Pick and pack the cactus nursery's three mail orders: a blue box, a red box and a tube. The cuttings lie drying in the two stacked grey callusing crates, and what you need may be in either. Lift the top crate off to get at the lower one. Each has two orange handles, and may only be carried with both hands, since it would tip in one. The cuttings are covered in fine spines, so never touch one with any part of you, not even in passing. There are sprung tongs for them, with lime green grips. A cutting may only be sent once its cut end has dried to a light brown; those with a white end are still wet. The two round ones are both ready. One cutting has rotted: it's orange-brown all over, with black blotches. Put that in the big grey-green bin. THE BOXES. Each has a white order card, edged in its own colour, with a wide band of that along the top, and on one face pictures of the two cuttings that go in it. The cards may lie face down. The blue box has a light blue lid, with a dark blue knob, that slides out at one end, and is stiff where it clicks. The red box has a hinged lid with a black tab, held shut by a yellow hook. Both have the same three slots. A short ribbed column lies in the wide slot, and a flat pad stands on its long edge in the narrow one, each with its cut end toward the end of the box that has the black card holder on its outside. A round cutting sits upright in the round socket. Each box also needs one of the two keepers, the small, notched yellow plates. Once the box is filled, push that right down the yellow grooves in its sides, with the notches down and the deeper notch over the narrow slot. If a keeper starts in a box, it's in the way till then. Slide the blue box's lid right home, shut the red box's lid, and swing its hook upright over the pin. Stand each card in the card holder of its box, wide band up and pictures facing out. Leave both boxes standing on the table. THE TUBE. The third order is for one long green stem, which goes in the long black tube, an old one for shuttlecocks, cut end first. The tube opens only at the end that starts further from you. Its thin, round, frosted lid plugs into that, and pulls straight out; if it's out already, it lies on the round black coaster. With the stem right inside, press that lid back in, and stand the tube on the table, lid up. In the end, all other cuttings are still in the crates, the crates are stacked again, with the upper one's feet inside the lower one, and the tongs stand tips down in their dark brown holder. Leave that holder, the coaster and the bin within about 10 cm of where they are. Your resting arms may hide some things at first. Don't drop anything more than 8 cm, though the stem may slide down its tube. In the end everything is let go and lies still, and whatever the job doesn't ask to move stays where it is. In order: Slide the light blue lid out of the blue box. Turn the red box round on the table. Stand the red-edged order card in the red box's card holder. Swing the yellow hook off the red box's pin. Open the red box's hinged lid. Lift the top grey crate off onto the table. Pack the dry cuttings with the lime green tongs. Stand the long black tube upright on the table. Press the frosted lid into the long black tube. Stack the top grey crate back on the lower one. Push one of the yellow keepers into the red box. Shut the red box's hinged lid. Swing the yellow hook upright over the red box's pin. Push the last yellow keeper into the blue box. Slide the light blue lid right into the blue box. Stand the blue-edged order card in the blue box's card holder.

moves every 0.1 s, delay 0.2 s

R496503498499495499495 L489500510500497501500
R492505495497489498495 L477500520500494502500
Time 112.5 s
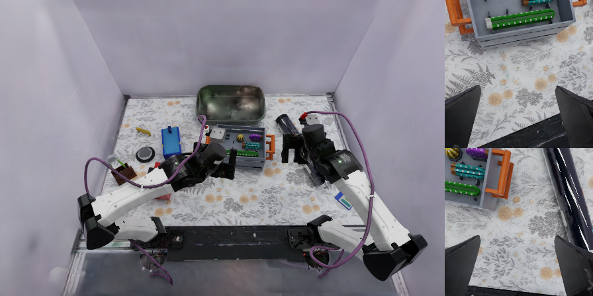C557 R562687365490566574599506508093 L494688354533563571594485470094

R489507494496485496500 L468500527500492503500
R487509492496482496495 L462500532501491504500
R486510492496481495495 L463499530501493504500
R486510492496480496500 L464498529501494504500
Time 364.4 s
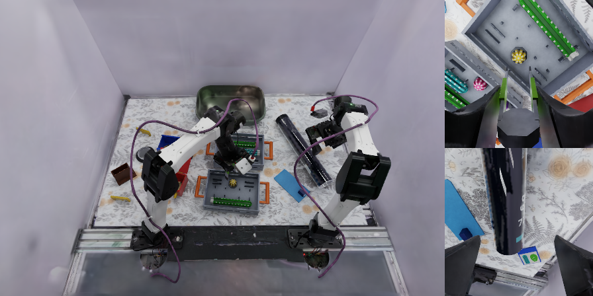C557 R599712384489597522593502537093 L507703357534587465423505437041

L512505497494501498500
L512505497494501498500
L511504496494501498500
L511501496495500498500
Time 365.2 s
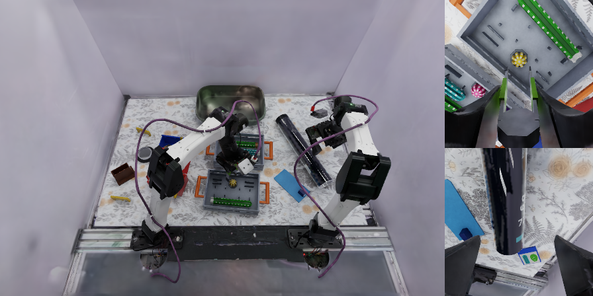C557 R599712384489597522593502537093 L508707358532587462422501438041

L509497495496500497500
L508497496496500497500
L506498496497500498500
L503499497
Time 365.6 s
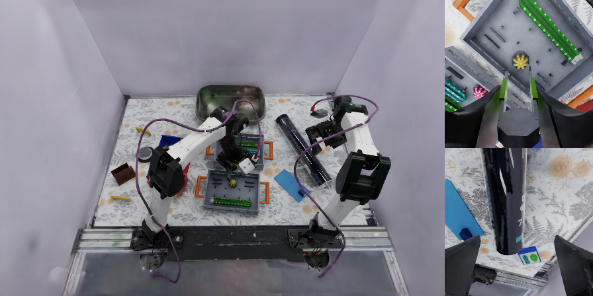C557 R599712384489597522593502537093 L510706357533586460422502438041

hold
hold
hold
hold
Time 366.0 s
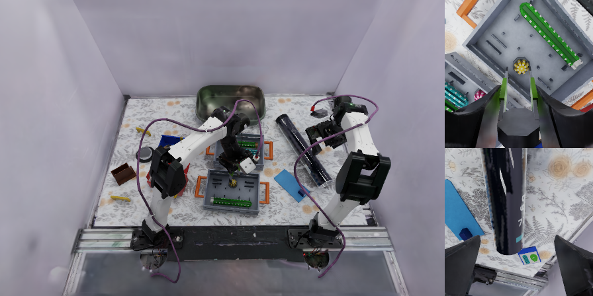C557 R599712384489597522593502537093 L511706356534584458422501438041

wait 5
L498503500500499501500
L497505499
L497506499500499502500
L496509499
L496511499
L496511499
L497511499
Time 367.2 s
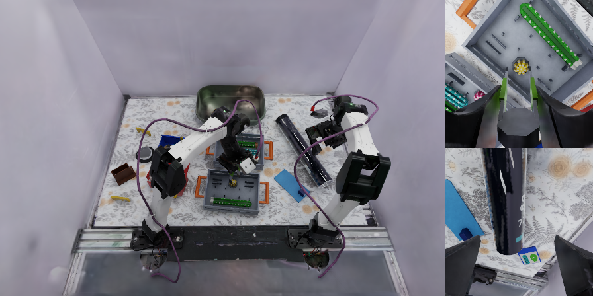C557 R599712384489597522593502537093 L511707356534584458422500438041

L498510500
L497510500
L498509500
L498509500
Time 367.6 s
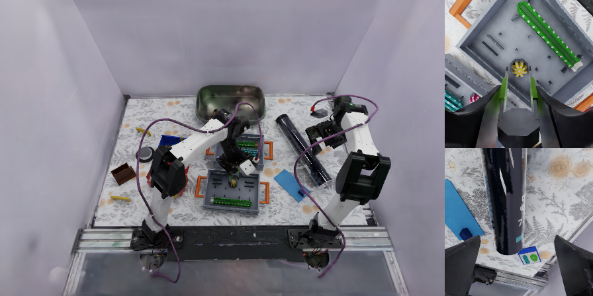C557 R599712384489597522593502537093 L510711356533584457422499438041

L498507500
L497507500
L497507500
L497507500
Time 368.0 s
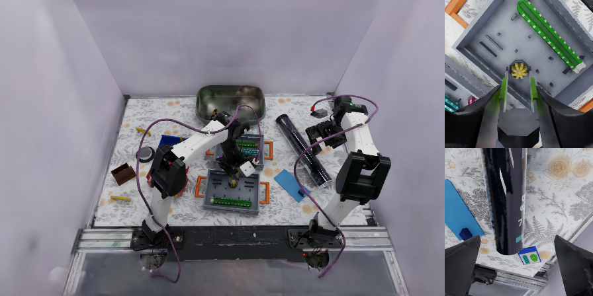C557 R599712384489597522593502537093 L511713356533584457422499438041

L497504500
L497501500
L497500499
L496500499
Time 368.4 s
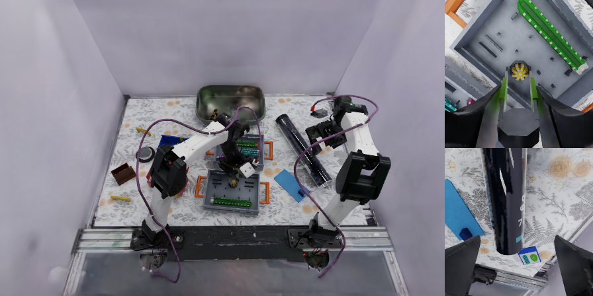C557 R599712384489597522593502537093 L511715356533584457422499438041

L497498499
L498495501
L498495501
L498497501
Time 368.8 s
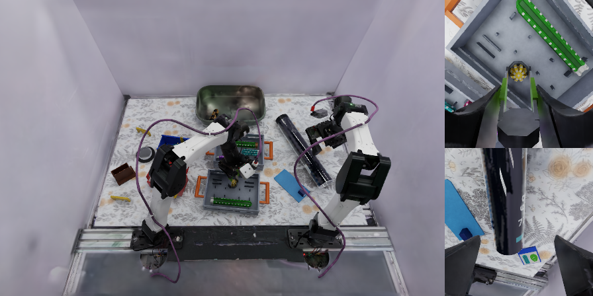C557 R599712384489597522593502537093 L510715356533584457422499437041

hold
L499503500
L499503500
L500502500
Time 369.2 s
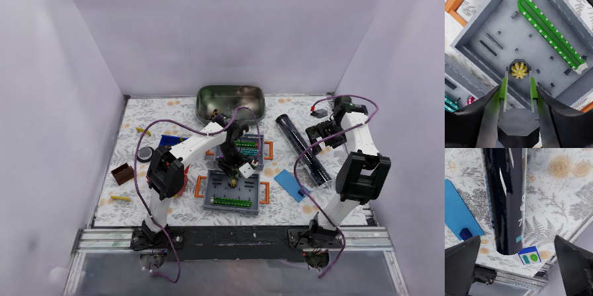C557 R599712384489597522593502537093 L510714356534585459422501437041

hold
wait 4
L501501500500500500487
L500501500500499500487
L500501500500500500490
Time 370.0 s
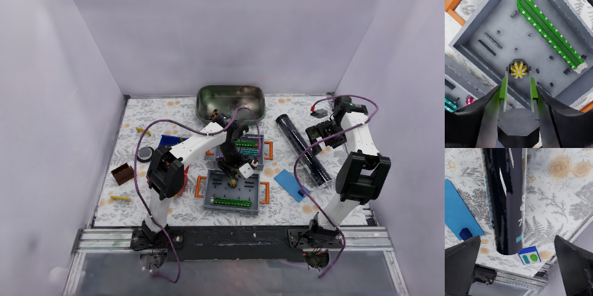C557 R599712384489597522593502537093 L510714356533585459422500437039

L500501500500500500492
L500501500500500500492
L500501500500500500492
L500492500
L500482499
L498470498502500498490
L497459497504500496490
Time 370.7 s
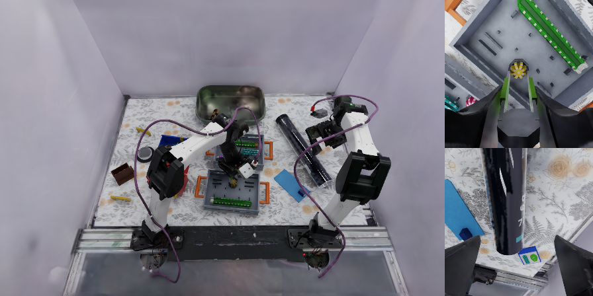C557 R599712384489597522593502537093 L510714356533585459422500437037

L489453494506498495490
L481446491508497493490
L469447493509493492490
L460455494508489493490
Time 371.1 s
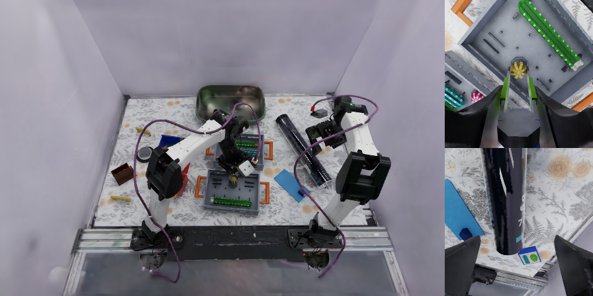C557 R599712384489597522593502537093 L509705355536585462423505437037

L454471497505487496490
L452483500503485499490
L454488502502485499490
L455489501503485499490
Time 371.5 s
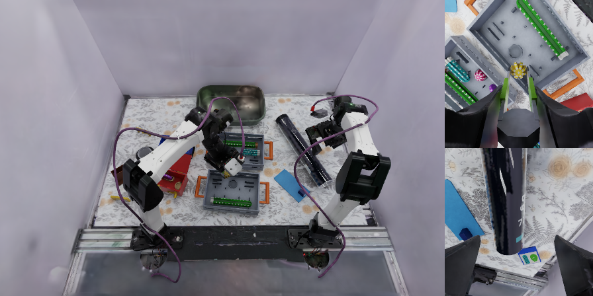C557 R599712384489597522593502537093 L497692353546585474430516430037

L453490501503485499490
L452491500503485499490
L453495500503486500490
L453501500501486501490
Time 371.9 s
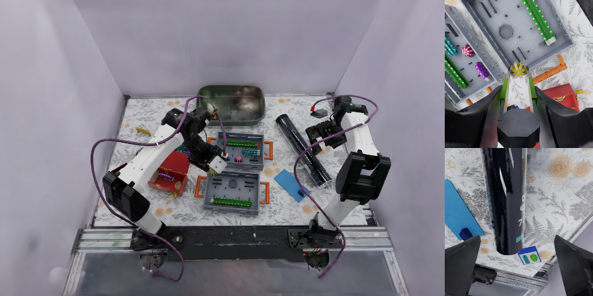C557 R599712384489597522593502537093 L483689353550585483442519421037

L453505499500487501490
L454507499500488501490
L456509499500489501490
L461508498500491501490
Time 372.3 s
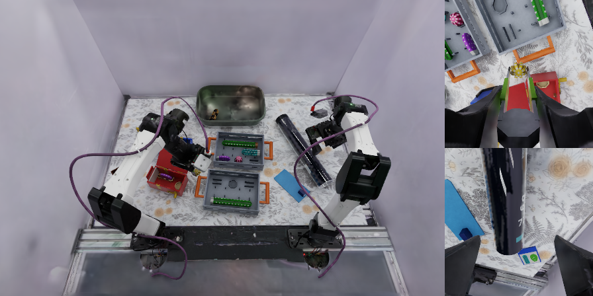C557 R599712384489597522593502537093 L468690354552585492457518412037

L466508498500493501490
L472507498500495501490
L479506498
L485507500497500501490
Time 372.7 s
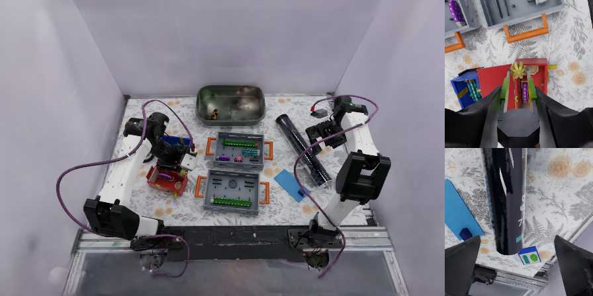C557 R599712384489597522593502537093 L457693354552586498468517407037

L490508502495501500490
L492509503494500501490
L493510504493500501490
L494509504493500500490
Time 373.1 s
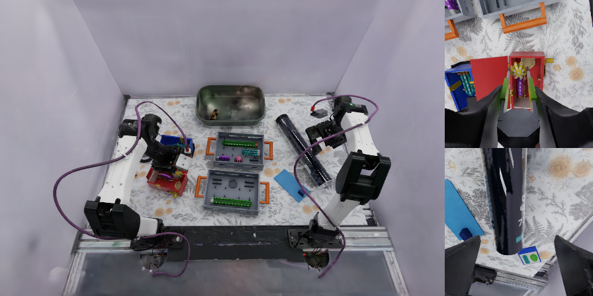C557 R599712384489597522593502537093 L454695354551586496470514406037

L494508504493500500490
L494508505493500500490
L495505504495501500490
L496501503
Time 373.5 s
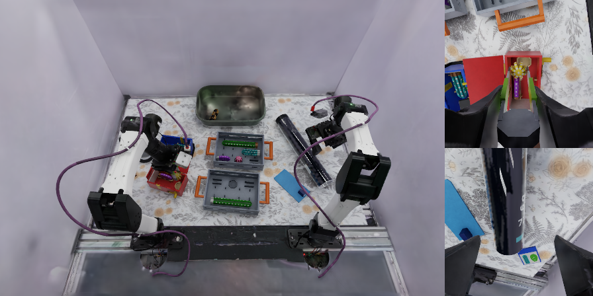C557 R599712384489597522593502537093 L453698355551586491471508405037

L497498502
L497497501
L497497501
L497497501
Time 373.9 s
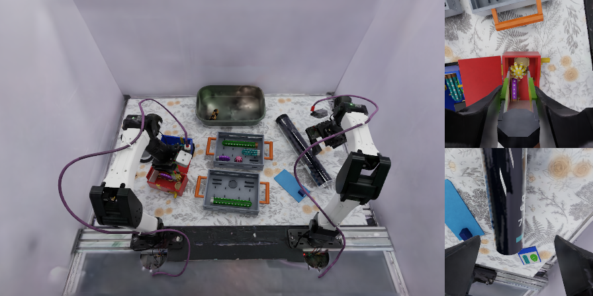C557 R599712384489597522593502537093 L453699356551585489470505405037

L498497502
L499497502
hold
hold
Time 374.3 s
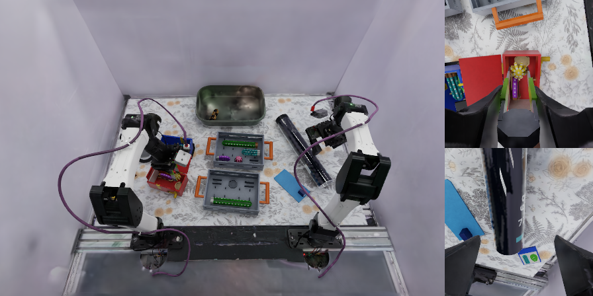C557 R599712384489597522593502537093 L452698356551585489470506405037

L499500497
L499500497
L500500497
L500500497
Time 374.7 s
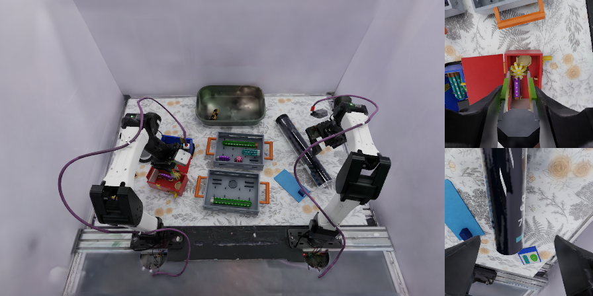C557 R599712384489597522593502537093 L452698357551585489469507405037

L500500497
L500500497
L500500497
L500500497
L500500497
L500500497
L500500497
L500500497
L500500497
L500500497
L500500497
L499503496
L499505494497499499490
L498507493497499499490
L498510494497499499490
L499513494497500499490
L500513496
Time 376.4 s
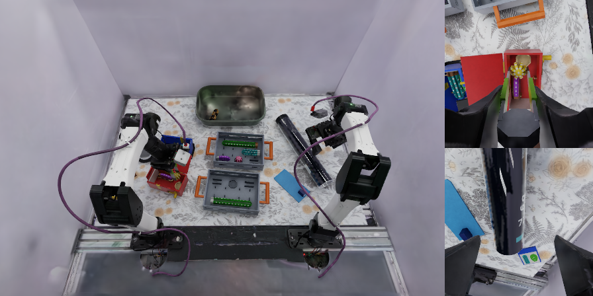C557 R599712384489597522593502537093 L451699356551585489470505405037

L501510498
L501510501500500498490
L501511504
L501513504
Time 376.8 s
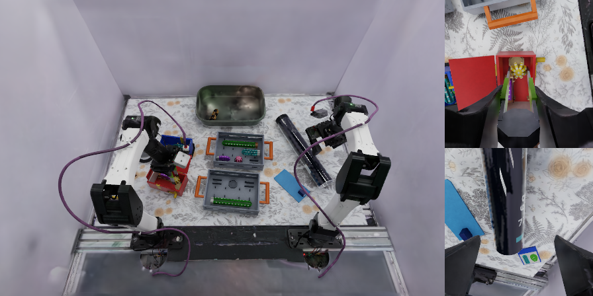C557 R599712384489597522593502537093 L451701354551585485470501405037

L501512506
L502512508503501498490
L502512511504501498490
L502515512504500498490
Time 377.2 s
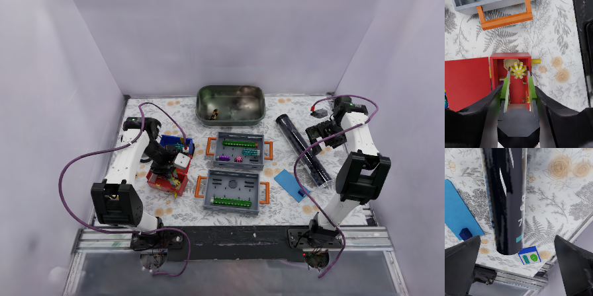C557 R599712384489597522593502537093 L451703353551584483470498404037

L502514513505500498490
L502515515506500498490
L502516516506500498490
L502517516506500498490
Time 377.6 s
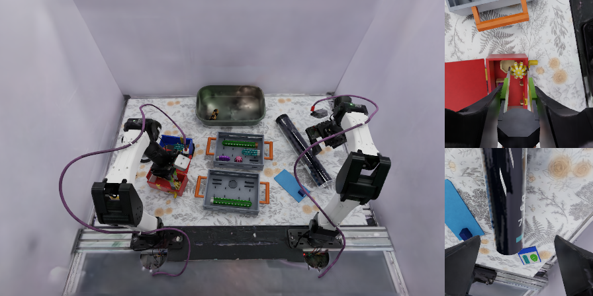C557 R599712384489597522593502537093 L451705352551584481470497405037

L502516515505500499490
L502516515505500499490
L500500500500500500490
hold
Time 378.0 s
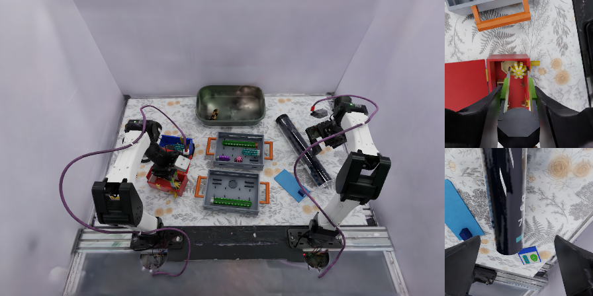C557 R599712384489597522593502537093 L451706352551584481470497405037

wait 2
L500495500
L500490500
L500491500
L500493500
L500497498
L500498498
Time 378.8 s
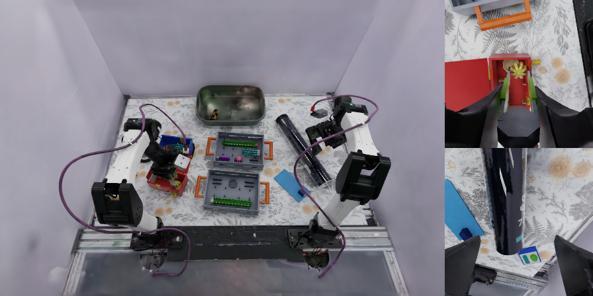C557 R599712384489597522593502537093 L451704352551584482470498405037

L500498499
hold
hold
L500500498
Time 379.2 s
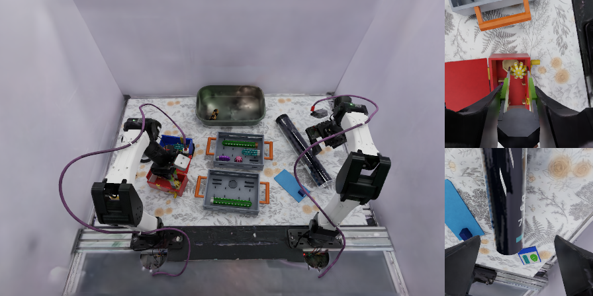C557 R599712384489597522593502537093 L451704352551584482470498405037

L500500497
L500500497
L500500497
L500500497
L500500497
L500500497
L500500497
L500500497
L500500497
L500500497
L500500497
L500500497
L500500497
L500500497
L500500497
L500500497
L500500497
L500501500
L501501503500500500490
L501502504501500500490
L501501507503500500490
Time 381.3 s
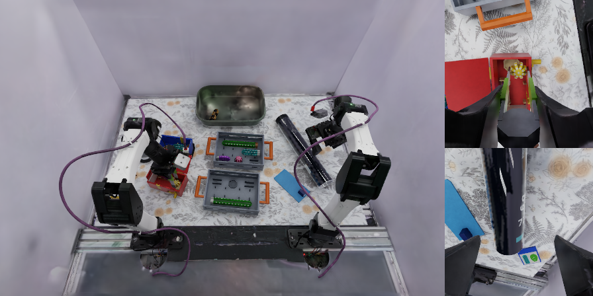C557 R599712384489597522593502537093 L451704353551584482470498405037

L502502510504500500490
L502502512505500500490
L502502512505500500490
L501502512505500500490
L501502512505500500490
L501501512505500500490
L502504512505500500490
L502507512505500500490
L501510512506500500490
L501510512506500500490
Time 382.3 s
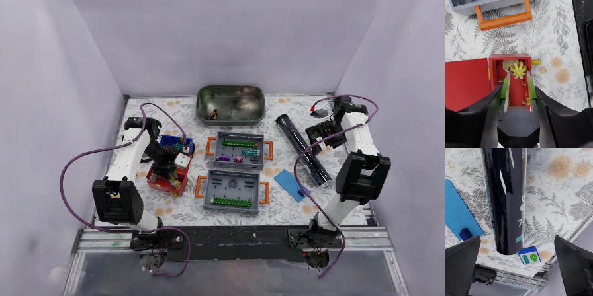C557 R599712384489597522593502537093 L451705353551584481470497405037

L501513512506500500490
L501514515507500500490
L501516515507500500490
L501516515507500500490
L500500500500500500490
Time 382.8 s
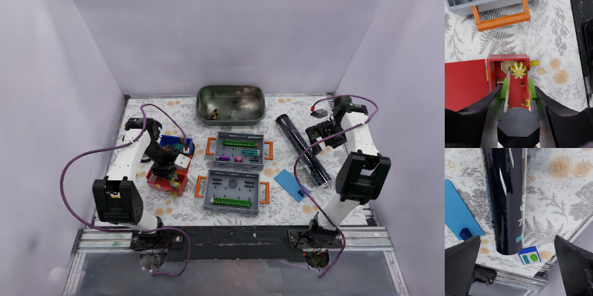C557 R599712384489597522593502537093 L451706352551584479470495405037

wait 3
L501495499
L501490500
L500490500
L500492499
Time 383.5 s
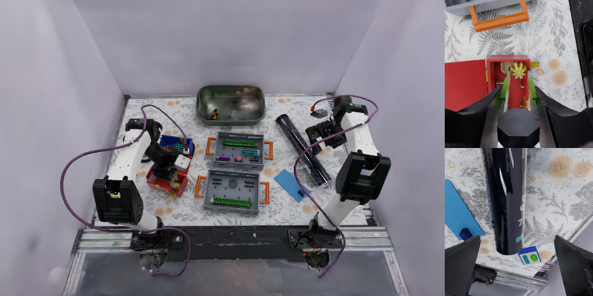C557 R599712384489597522593502537093 L451706352551584479470495405037

L500496495
L500497493497500500490
L500497493497500500490
L500497493497500500490
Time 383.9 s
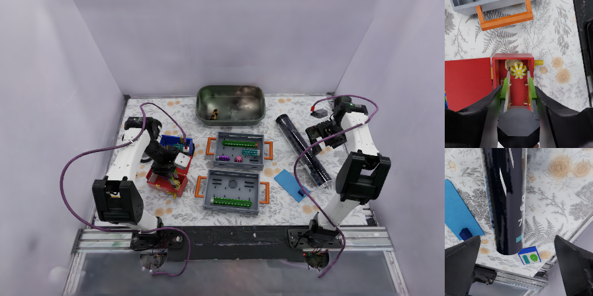C557 R599712384489597522593502537093 L451705353551584481470497405037

L500497493
L500497493
L500497493497500500490
L500498493497500500490
L500498492496500500490
L500499492496500500490
L500499492496500500490
L500499492496500500490
L500499492496500500490
L500499492496500500490
L500499492496500500490
L499499492496500500490
L500499492496500500490
L500499492496500500490
L500498492496500500490
L500498492496500500490
L500498492496500500490
L500498492497500500490
L500498491497500500490
L500499494498501500490
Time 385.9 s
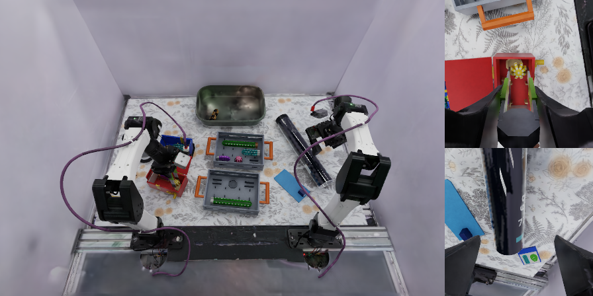C557 R599712384489597522593502537093 L451704354551584481470497405037

L500500497500501500490
L500500498
L500501501502502500490
L500502504504503500490
L500502505505503500490
L500502505504503500490
L500502505504502500490
L500502505504502500490
L500502505504502500490
L500505505504502500490
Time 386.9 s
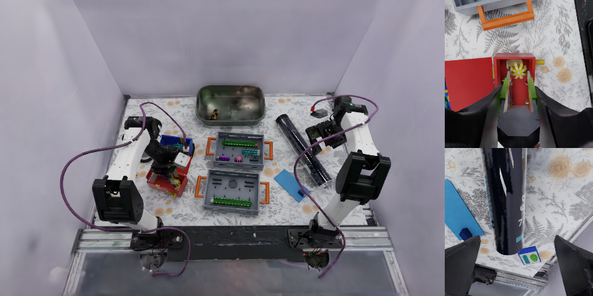C557 R599712384489597522593502537093 L451704354551584481469498405037

L500508505504502500490
L500511505504501501490
L500511504504501501490
L500512506504501501490
L499513509506501501490
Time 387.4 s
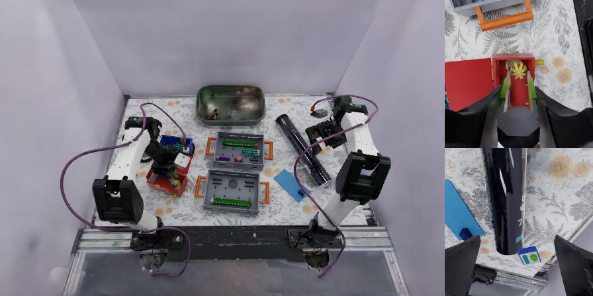C557 R599712384489597522593502537093 L451706353551584479468496405037

L499514511507500500490
L499513512507500500490
L500500500500500500490
hold
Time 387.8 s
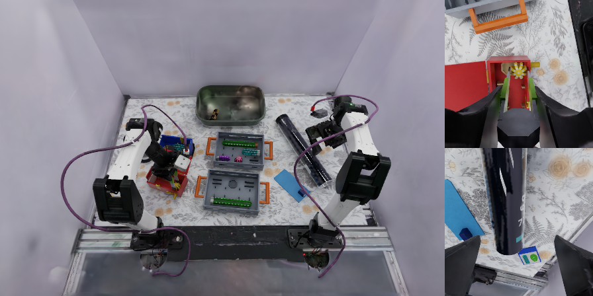C557 R599712384489597522593502537093 L451706351551583479467496406037

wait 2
L500495500
L500490500
L500490499
L499493496
L499497492496500500490
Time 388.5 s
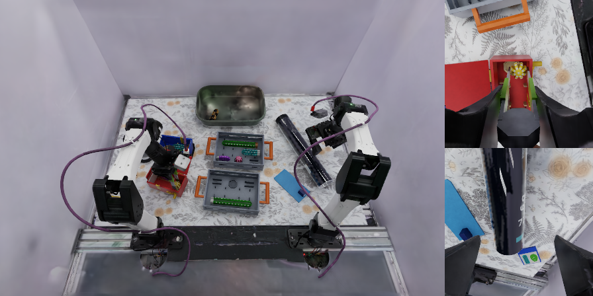C557 R599712384489597522593502537093 L451705353551584481467498406037

L499498491496500500490
L499498491496500500490
L499498491496500500490
L500498491496500500490
L500498491496500500490
L500498491496500500490
L499498491496500500490
L500498491496500500490
L500498491496500500490
L500498491496500500490
L500498491496500500490
L500498491496500500490
L500498491496500500490
L499498491496500500490
L499498491496500500490
L500498491496500500490
L500498491496500500490
L500498491496500500490
L500498491496500500490
L500498491496500500490
L500498491496500500490
L500498491496500500490
L500499494496500500490
L499499497496500500490
L499499498496500500490
L499501500496500500490
